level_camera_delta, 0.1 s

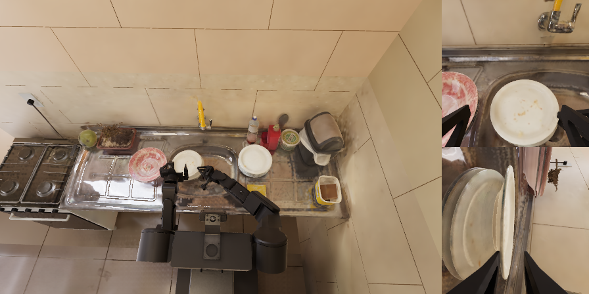R -140 1278 581, -86 19 48, -18 -98 7, 26. L -252 1132 538, 3 37 93, 100 1 -4, 99. Camera 1305, -1 87 50, 100 1 0

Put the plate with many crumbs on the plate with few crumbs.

R504518500498501498515
